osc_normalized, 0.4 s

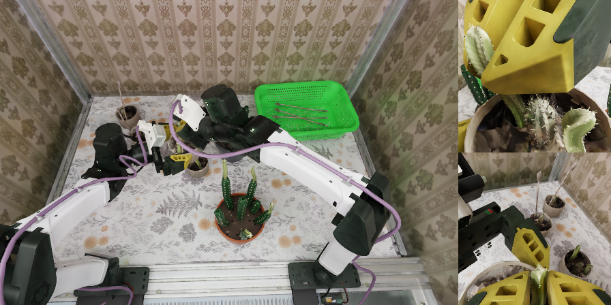R 330 91 303, 45 74 -50, 89 -42 19, 11. L 307 92 254, 33 -94 -10, -94 -33 0, 82. Camera -91 -12 840, 54 -3 -84, -3 -100 2

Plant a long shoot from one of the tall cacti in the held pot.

[-0.004, -0.003, 0.000, -0.002, 0.004, 0.000, 0.83, 0.000, 0.000, 0.000, 0.000, 0.000, 0.000, -0.53]
